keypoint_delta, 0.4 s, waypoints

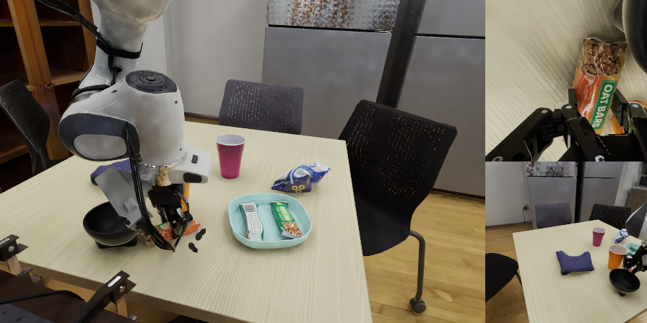R -140 413 521, -3 96 26, -68 -21 70, 40. Camera 435, 2 43 90, 100 -4 0

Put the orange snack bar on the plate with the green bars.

R507497492472493527525510471
